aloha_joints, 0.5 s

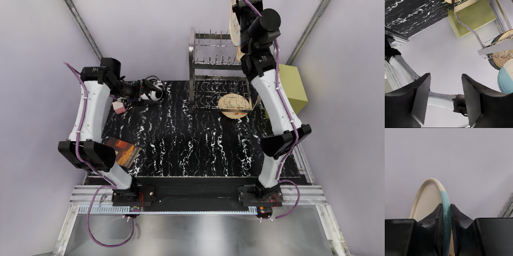R joints 22 111 134 7 20 -37, 515 -174 617, 88 0 47, -20 -90 39, 12. L joints 0 96 109 -82 44 -83, 331 164 343, 26 -69 -67, 90 -9 43, 47. Camera -119 10 853, 51 1 -86, 0 -100 -1
[-0.008, 1.682, 1.903, -1.432, 0.770, -1.450, 0.53, 0.387, 1.943, 2.339, 0.114, 0.340, -0.645, 0.13]

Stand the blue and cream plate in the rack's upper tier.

[-0.008, 1.682, 1.903, -1.432, 0.770, -1.450, 0.53, 0.407, 2.105, 2.323, 0.482, 0.470, -0.779, 0.00]
